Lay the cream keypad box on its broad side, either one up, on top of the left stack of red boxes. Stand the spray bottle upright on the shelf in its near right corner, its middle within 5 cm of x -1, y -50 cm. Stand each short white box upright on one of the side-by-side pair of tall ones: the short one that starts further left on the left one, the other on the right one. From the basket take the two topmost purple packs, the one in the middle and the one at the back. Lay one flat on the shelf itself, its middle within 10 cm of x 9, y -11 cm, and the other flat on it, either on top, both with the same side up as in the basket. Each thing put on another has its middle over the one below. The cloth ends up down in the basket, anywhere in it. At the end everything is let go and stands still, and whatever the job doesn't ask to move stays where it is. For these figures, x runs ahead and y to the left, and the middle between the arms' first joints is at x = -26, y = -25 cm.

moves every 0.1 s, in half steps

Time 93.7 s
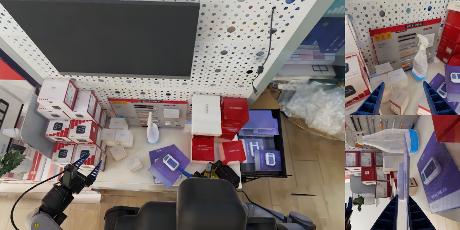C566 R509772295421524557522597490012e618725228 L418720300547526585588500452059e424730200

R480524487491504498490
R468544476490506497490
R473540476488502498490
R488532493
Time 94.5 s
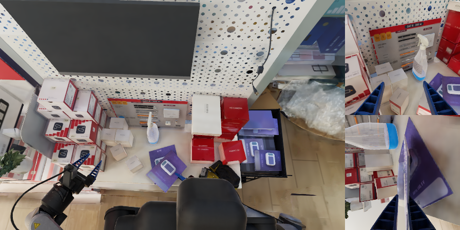C566 R505787291425534557528594480012e612731228 L418720300547526585588500452059e424730200

R499530502488500486490
R499526502488498486490
R503530500487498484490
R506532499490500484490
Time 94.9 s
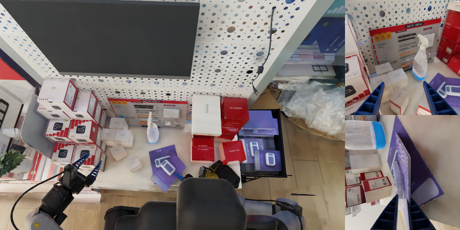C566 R504791291429545553537589473013e613728241 L418720300547526585588500452059e424730200

R504532498491500485490
R509520495493500492515
R512504492497500497513
R521498484497500497514
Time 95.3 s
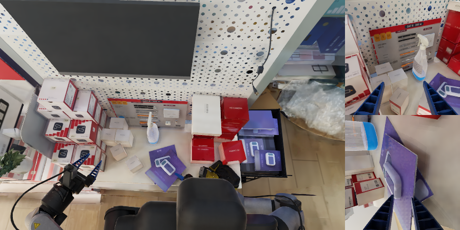C566 R506793290431551552541586471028e613727244 L418720300547526585588500452059e424730200

R525494479498500499506
R529500477500500500506
R527502476
R521480484
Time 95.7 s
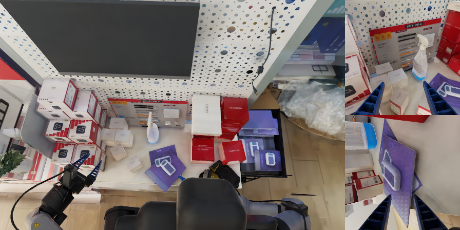C566 R511792286431551552541586471035e617723241 L418720300547526585588500452059e424730200

R513456490
R495428503
R482410513
R483438512
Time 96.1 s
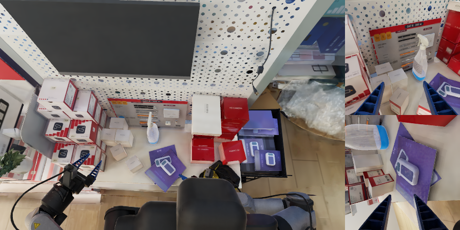C566 R510778287431551552541586470035e621718246 L418720300547526585588500452059e424730200

R492480504
R501504498
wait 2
R499498502e500500500
R495486509506498502500e501502496
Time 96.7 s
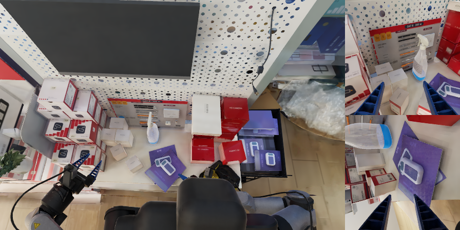C566 R510776287431550552541587471035e621717247 L418720300547526585588500452059e424730200

R488466518514494508500e503502487
R484454523521492509500e505504478
R488446531527492509500e504506473
R491436534532488508500e506504464
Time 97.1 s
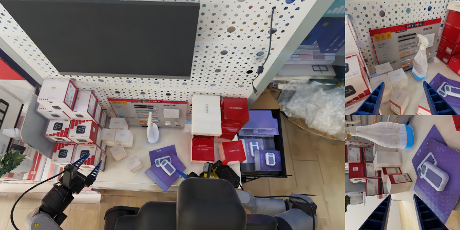C566 R506765293424536554537592490035e622718242 L418720300547526585588500452059e424730200

R499432533539486506500e508502458
R511434532543486501500e508500455
R518440525545486495500e509498451
R529448521548484488500e509496448
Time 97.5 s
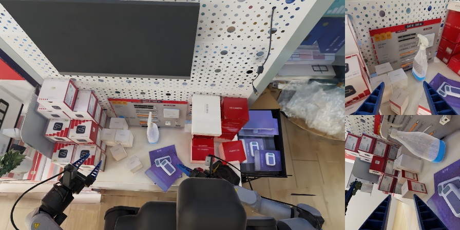C566 R507751298417519553537589526035e623718233 L418720300547526585588500452059e424730200

R540464511549482480500e510492446
R549482506548482475500e510488443
R558504498546480468500e508484442
R569524491541480459500e508482442
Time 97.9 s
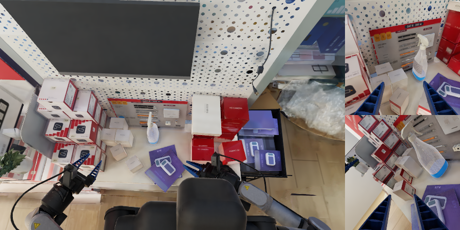C566 R517748298413519545546564561035e625715223 L418720300547526585588500452059e424730200

R581540486538480453500e508476442
R590552480533478449500e507472447
R600562478525480446500e506470451
R610566475520480444500e505468453
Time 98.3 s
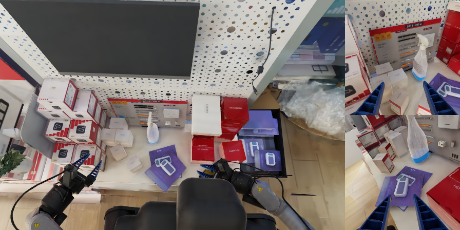C566 R535759293417542537551529581035e627709212 L418720300547526585588500452059e424730200

R613564471514480447500e504468457
R615558469509484451500e503470461
R612552469504486454500e502470466
R601542471501488460500e501474473
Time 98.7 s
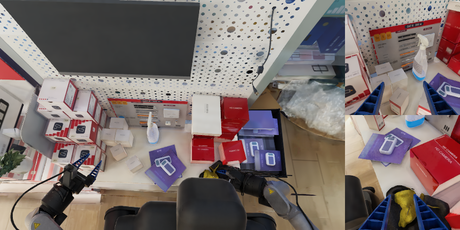C566 R557770287432567530545506589035e627704205 L418720300547526585588500452059e424730200

R587532475499490466500e501478480
R564522477499492476500e500484484
R538510487498496486500e500490490
R518506494e500496497
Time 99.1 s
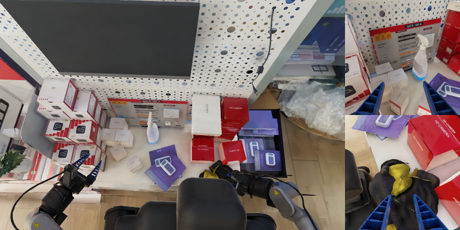C566 R568774284441576527542500591035e627701203 L418720300547526585588500452059e424730200

R506502499
hold
hold
hold
R493518502500500500515
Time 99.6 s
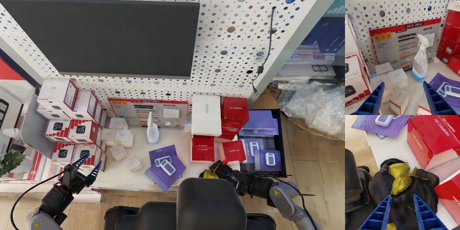C566 R569775284442577527542500591038e627702203 L418720300547526585588500452059e424730200

R482536506500500500515
R474544510502500501523
R473546511502500501517
R474546510499500502522
